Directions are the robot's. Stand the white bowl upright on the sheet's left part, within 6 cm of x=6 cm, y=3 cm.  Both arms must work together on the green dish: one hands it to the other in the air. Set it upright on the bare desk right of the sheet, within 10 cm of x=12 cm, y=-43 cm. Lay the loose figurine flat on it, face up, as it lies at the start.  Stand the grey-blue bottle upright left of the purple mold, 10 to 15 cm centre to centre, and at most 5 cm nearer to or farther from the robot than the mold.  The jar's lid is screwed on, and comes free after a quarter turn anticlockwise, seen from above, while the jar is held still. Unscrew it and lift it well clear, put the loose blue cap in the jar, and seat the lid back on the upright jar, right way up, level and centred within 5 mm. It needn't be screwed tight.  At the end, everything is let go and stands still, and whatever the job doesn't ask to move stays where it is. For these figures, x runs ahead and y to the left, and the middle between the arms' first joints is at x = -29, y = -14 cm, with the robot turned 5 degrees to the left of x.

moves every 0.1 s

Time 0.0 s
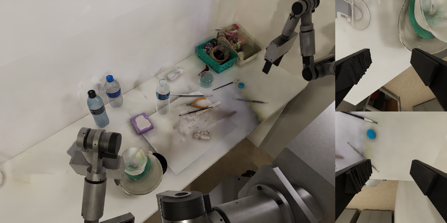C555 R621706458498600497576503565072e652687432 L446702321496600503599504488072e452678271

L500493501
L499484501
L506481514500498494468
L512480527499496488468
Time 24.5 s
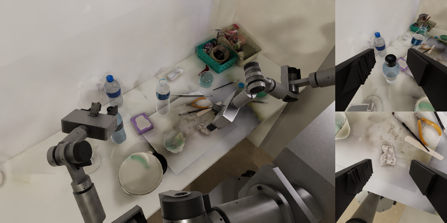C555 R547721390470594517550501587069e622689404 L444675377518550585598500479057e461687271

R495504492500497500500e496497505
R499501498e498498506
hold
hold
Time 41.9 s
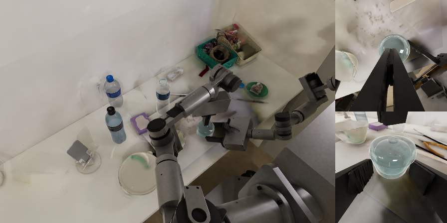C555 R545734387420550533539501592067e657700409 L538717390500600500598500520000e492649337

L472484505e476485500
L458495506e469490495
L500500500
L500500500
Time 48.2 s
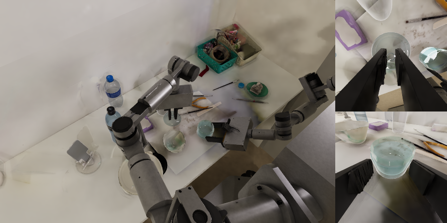C555 R545734387420550533539501592067e657700409 L503714394500600500599500514015e470639332

hold
hold
hold
R500500500500500500514
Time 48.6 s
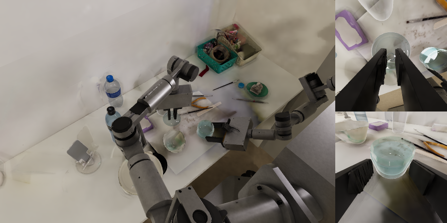C555 R545734387420550533539501592068e657700409 L503714394500600500599500514015e470639332

R500500500500500500507
hold
hold
hold
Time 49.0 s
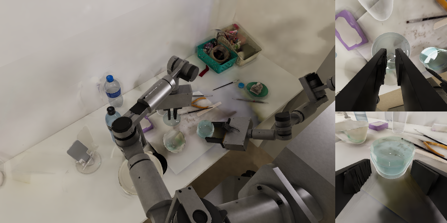C555 R545734387420550533539501592074e658700409 L503714394500600500599500514015e470639332

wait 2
R504492499
R507484497
R512471496
R516461496500501499500
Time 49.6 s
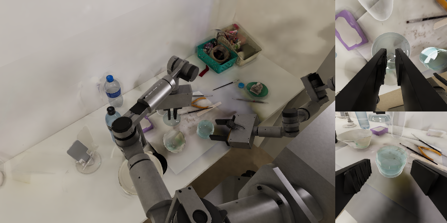C555 R550725386421550534539500592074e657700408 L503714394500600500599500514015e470639332

R511466522500509491500e488502483
R507472547499516484500e468499480
R504475554498519482471
R501476557499520482471
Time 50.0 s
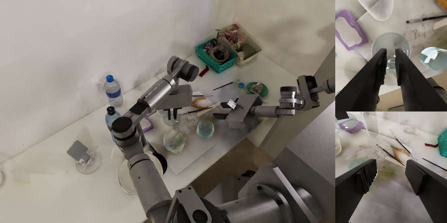C555 R554714406446568550559487580051e644698404 L503714394500600500599500514015e470639332

R506481558497519482491
R509484558495516482500e452475525
R518491556491513484500e470477535
R525496556489511486500
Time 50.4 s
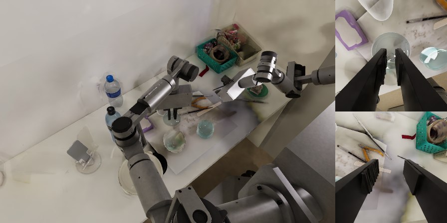C555 R561709430479583551571477567046e628690412 L503714394500600500599500514015e470639332

R534506550485507488500
R539511546482504490500
R544517542480503492500
R545521537479501494500
